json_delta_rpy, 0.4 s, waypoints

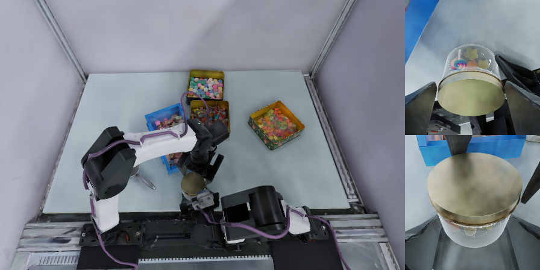R 133 31 23, 96 28 -8, 28 -96 -1, 80. L 176 24 72, 4 -4 -100, -47 -88 1, 81. Camera -142 16 859, 53 -2 -85, -3 -100 1

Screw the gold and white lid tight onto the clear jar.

{"right": {"rotation": {"roll": -0.1, "pitch": 0.0, "yaw": 0.0}, "grip": 0.47}, "left": {"position": {"x": -5.2, "y": -1.2, "z": -11.9}, "rotation": {"roll": 2.3, "pitch": 0.1, "yaw": -9.4}, "grip": 0.48}}
